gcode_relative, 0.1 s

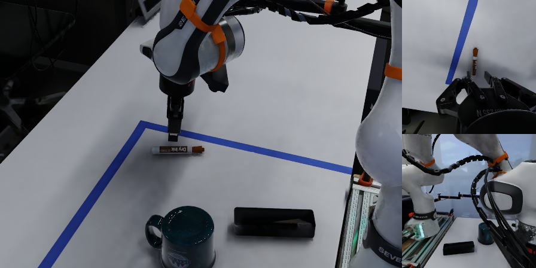R 483 -241 69, 10 3 -99, -33 94 -1, 48. Camera 134 629 828, 24 -73 -64, -95 -31 0

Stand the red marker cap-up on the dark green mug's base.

G91 G1 X-2.4 Y-0.5 Z-8.0 A0.0 B0.0 C0.0 S48.3
